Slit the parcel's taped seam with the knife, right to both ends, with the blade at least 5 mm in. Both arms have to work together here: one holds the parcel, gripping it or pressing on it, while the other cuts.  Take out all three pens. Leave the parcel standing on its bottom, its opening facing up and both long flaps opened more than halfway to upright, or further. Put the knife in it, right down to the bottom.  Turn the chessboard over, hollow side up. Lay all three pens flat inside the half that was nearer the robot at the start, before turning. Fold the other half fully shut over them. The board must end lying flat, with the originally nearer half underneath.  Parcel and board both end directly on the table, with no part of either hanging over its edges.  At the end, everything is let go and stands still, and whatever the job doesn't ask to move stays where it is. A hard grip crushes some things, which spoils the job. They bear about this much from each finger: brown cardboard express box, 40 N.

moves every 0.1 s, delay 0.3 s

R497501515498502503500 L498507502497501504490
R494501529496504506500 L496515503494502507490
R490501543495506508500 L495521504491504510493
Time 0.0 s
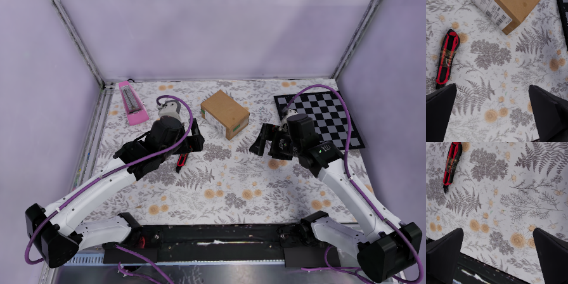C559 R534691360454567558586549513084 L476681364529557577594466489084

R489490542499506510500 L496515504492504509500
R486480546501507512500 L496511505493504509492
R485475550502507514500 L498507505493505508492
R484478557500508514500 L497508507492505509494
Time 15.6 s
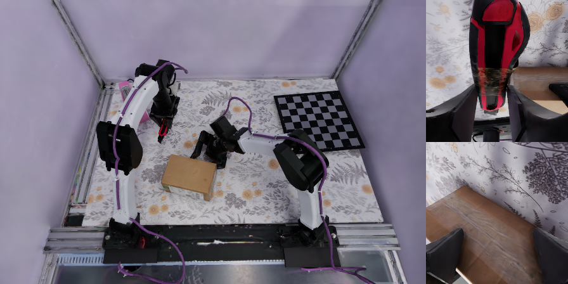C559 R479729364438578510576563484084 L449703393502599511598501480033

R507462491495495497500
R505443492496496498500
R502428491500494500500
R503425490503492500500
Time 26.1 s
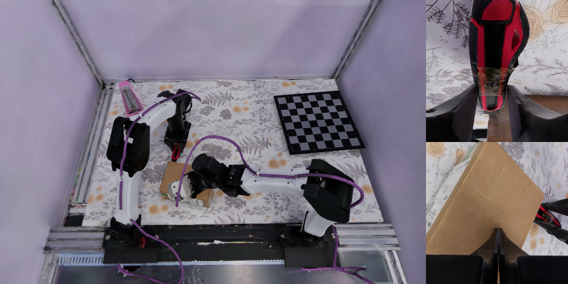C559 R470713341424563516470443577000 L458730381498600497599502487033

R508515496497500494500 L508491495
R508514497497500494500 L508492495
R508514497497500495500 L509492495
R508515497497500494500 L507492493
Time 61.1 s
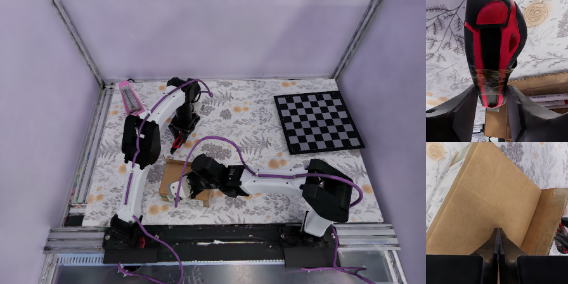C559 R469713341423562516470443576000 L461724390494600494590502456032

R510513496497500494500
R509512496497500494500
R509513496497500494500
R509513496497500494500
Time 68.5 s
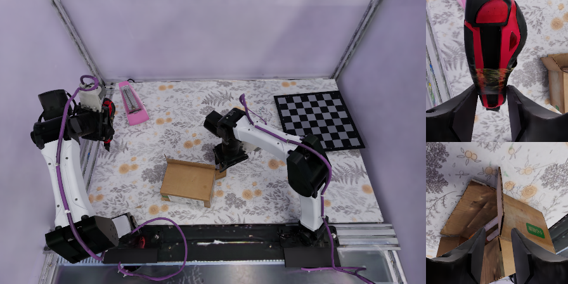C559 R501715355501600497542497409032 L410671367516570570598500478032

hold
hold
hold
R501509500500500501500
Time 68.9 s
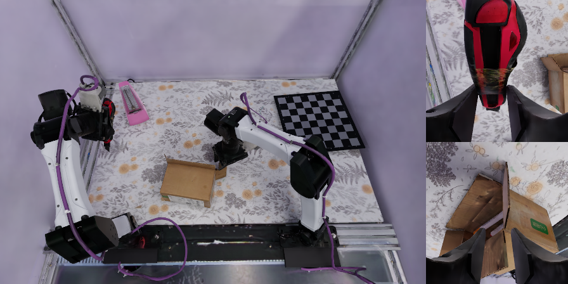C559 R500712356498600500543501409032 L410671367516570570598500478032

R502517500501500502500
R503524499
R505528498
R505528497498501499500
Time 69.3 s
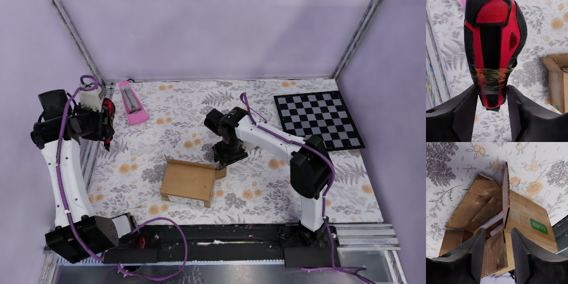C559 R500713356498600501543502410032 L410671367516570570598500478032

R505527496498501498500
R506522496497501498500
R506518496497501497500
R506514496497501497477
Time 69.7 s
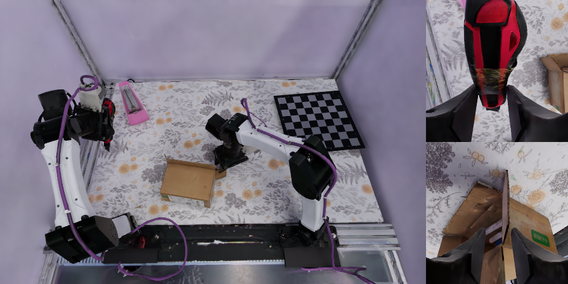C559 R500718356497600502544503410032 L410671367516570570598500478032

R506514496497501497477
R507514496497501497483
R506514496497501497500
R506513496497501497500
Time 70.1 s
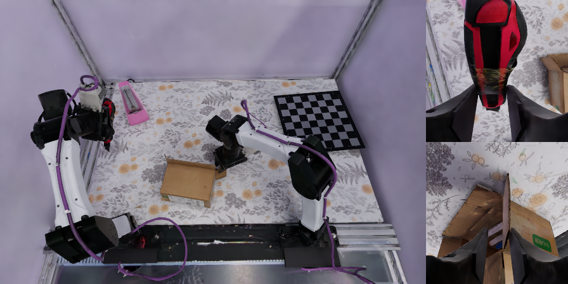C559 R500720356496600502544504410018 L410671367516570570598500478032

R504510497497501498500
R503507498
R502506499498501498491
R501504499499501499491
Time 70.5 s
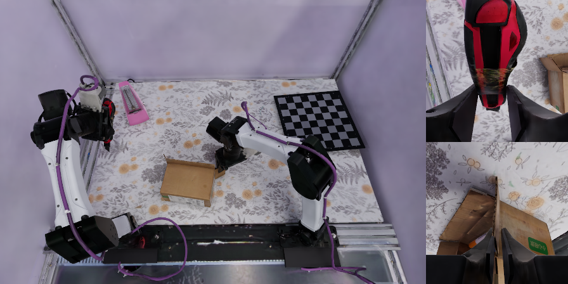C559 R501721355497600501544502410009 L410671367516570570598500478032

hold
hold
hold
hold
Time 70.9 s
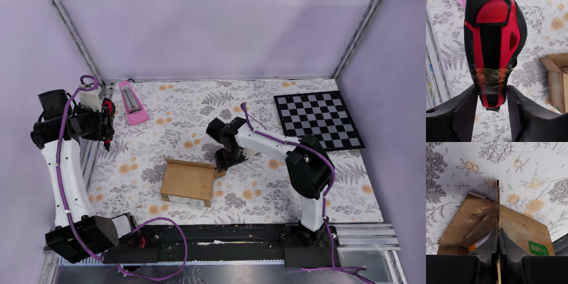C559 R501723355498600501543501410003 L410671367516570570598500478032

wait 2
R502500498492499501498
R504500497484498502498
R504499498478497503498
R504497498475497503498
R504497498475497503498
R505496498476497503498
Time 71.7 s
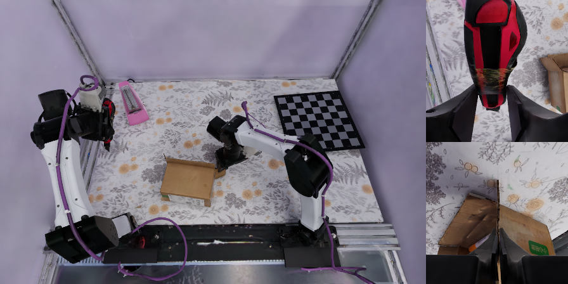C559 R501723356497600495543496410003 L410671367516570570598500478032

R505496498476497503498
R505496498476497503498
R504498501480498503498
R503500502484498502498
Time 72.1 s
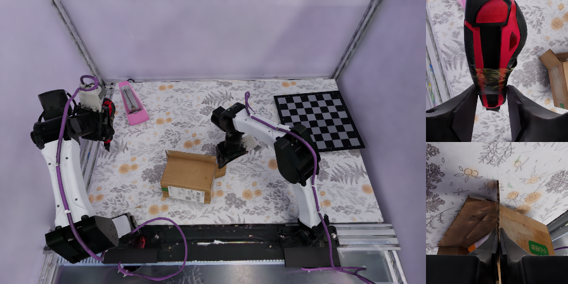C559 R501723359494596474543479412003 L410671367516570570598500478032

R503501503489498501498
R502501503492498501498
R501501501495498500498
R501501500497498500498
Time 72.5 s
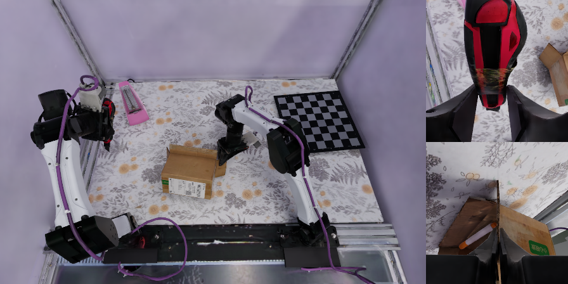C559 R502724362491590458544465417003 L410671367515570570598500479032

R500500497
R499500495
R499500495
R500499493
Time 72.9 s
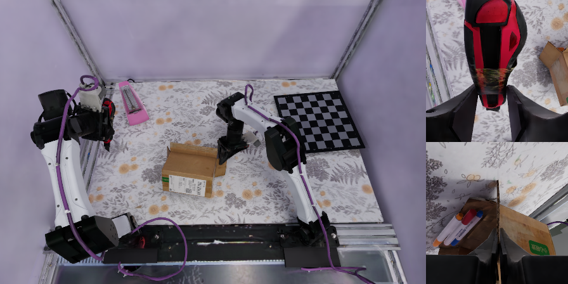C559 R502724363490588453544462419003 L410671367515570570598500479032

R500499490
R500498487
R500498488
R500498489
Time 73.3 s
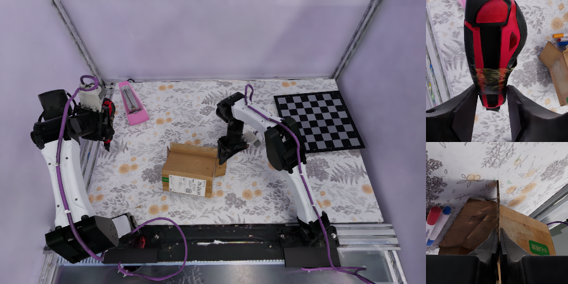C559 R502724363490588453544462419003 L410671367515570570598500479032

R500498490
R500498489
R500498489
R500498489
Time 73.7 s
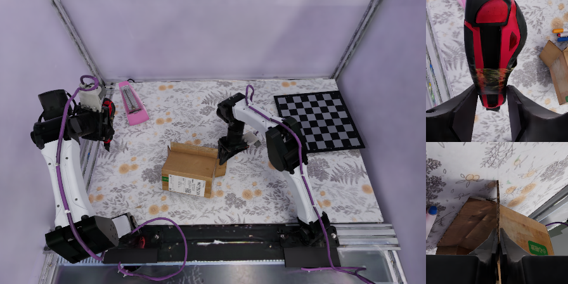C559 R502724363490588454544463418003 L410671367515570570598500479032

R500498489498499499498
R500498490498499499498
R500498490498499499498
R500498490497499498498
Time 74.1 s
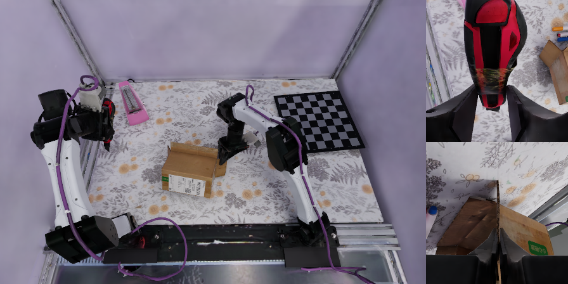C559 R502724363490588454544463418003 L410671367515570570598500479032

R500498490497499498498
R500498490497499498498
R500498490497499498498
R500492491505499496498
R500486493514500494498
R500480495521499493498
R500475501527498493498
